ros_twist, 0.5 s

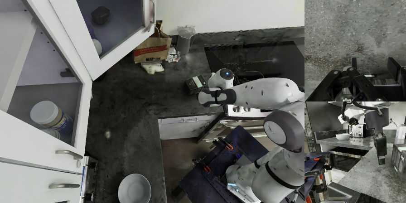R 484 -193 44, 16 -6 -99, 32 95 0, 56. Camera 291 417 1031, 35 -30 -89, -64 -77 0

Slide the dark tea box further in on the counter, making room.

twist: {linear: {x: 0.057, y: -0.018, z: -0.004}, angular: {x: 0.00, y: 0.00, z: 0.00}}
gripper: {position: 0.056}
